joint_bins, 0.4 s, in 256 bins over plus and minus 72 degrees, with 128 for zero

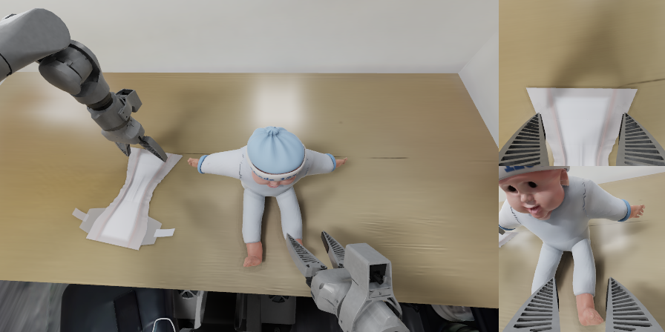R joints -152 -39 90 -169 142 -52 -42, 297 -222 120, 69 25 -68, 14 -97 -21, 78. L joints -34 23 142 -51 -150 79 14, 563 262 42, 0 0 -100, -15 -99 0, 119. Camera 189 -113 653, 49 5 -87, 4 -100 -4

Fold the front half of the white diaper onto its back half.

128 128 128 128 128 128 128 169 128 128 128 127 128 127 129 255
